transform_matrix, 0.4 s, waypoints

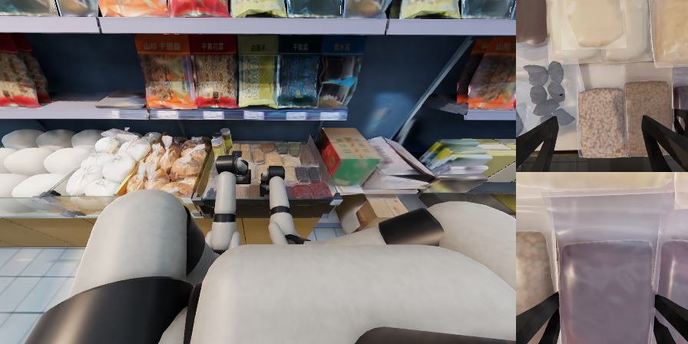R 518 -9 13, 31 1 -95, 1 -100 0, 70. L 525 150 122, 51 -1 -86, 0 -100 1, 74. Base. Camera 65 61 643, 70 0 -72, 0 -100 0
right matrix: 0.952 0.009 0.305 0.518 0.007 -1.000 0.007 -0.009 0.305 -0.005 -0.952 0.013; gripper: 0.070
left matrix: 0.863 -0.004 0.506 0.525 0.001 -1.000 -0.009 0.150 0.506 0.008 -0.863 0.122; gripper: 0.074
base: 0.000 0.000 0.000

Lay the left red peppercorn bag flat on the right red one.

right matrix: 0.953 0.009 0.304 0.520 0.006 -1.000 0.009 -0.010 0.304 -0.007 -0.953 0.009; gripper: 0.071
left matrix: 0.863 -0.006 0.506 0.525 0.000 -1.000 -0.011 0.150 0.506 0.009 -0.863 0.122; gripper: 0.075
